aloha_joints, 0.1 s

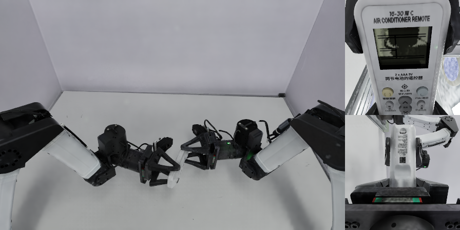R joints 34 117 45 71 -63 89, 268 -39 150, -13 99 0, 0 0 100, 50. L joints -45 116 46 69 63 -88, 196 -6 150, -32 -95 -3, -2 -2 100, 50. Camera -165 1 671, 76 0 -66, 1 -100 2
[-0.780, 2.025, 0.801, 1.211, 1.104, -1.537, 0.52, 0.594, 2.045, 0.793, 1.238, -1.103, 1.555, 0.53]

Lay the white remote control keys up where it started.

[-0.780, 2.032, 0.800, 1.221, 1.105, -1.544, 0.42, 0.604, 2.042, 0.787, 1.246, -1.096, 1.563, 0.41]
